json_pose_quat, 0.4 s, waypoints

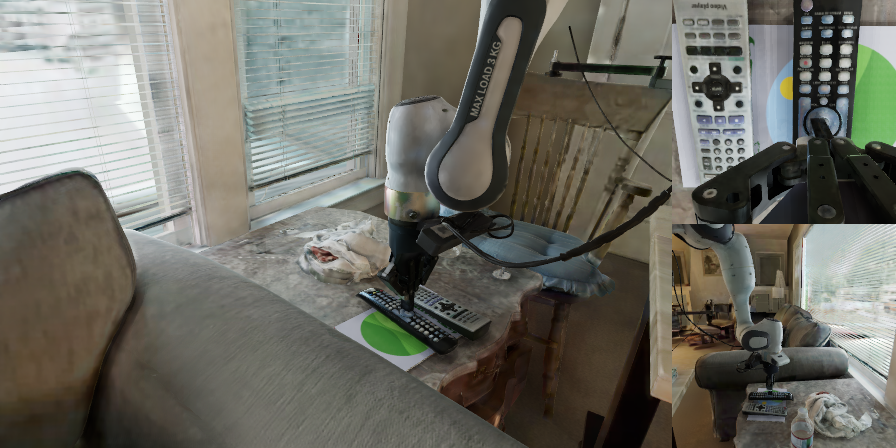R 465 192 51, -5 1 -100, 29 96 0, 0. Camera 219 794 491, 50 -76 -41, -83 -55 1
{"arm": {"position": [0.465, 0.192, 0.051], "rotation": [0.025, -0.147, -0.989, -0.003], "gripper": 0.000}}

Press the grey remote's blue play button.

{"arm": {"position": [0.444, 0.128, 0.070], "rotation": [0.023, -0.157, -0.987, -0.002]}}
